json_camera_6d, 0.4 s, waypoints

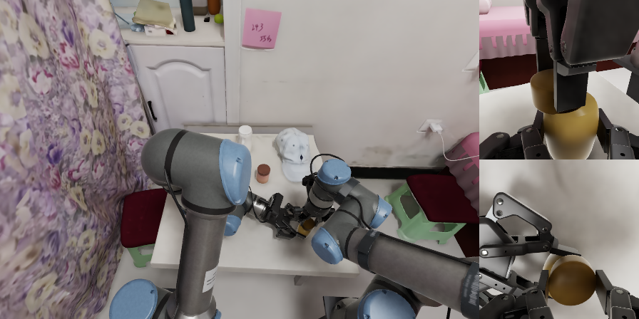R 247 226 870, -1 64 77, 100 4 -2, 46. L 239 262 898, 89 45 -3, -37 71 -60, 49. Camera 896, 0 -64 -77
{"right": {"position": [0.247, 0.226, 0.870], "rotation": [0.046, -0.770, 0.636, 0.999, 0.039, -0.025], "gripper": 0.046}, "left": {"position": [0.239, 0.262, 0.898], "rotation": [0.245, -0.545, -0.802, -0.373, 0.710, -0.597], "gripper": 0.049}}

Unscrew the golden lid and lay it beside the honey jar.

{"right": {"position": [0.248, 0.226, 0.869], "rotation": [-0.120, -0.766, 0.631, 0.993, -0.092, 0.077], "gripper": 0.007}, "left": {"position": [0.239, 0.262, 0.898], "rotation": [0.245, -0.545, -0.802, -0.373, 0.711, -0.597], "gripper": 0.009}}
